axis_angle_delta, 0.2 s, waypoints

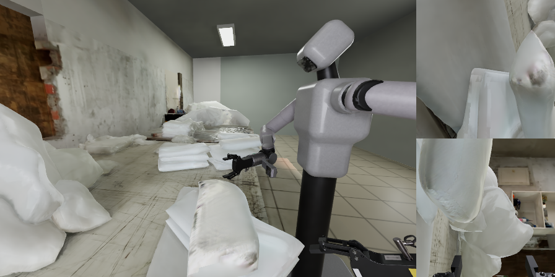R 399 121 163, 76 65 -2, 1 1 100, 70. L 179 499 124, 77 -38 -52, 47 -23 86, 70. Camera 350 794 426, 18 -96 -20, -98 -18 0

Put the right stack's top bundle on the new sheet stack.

done
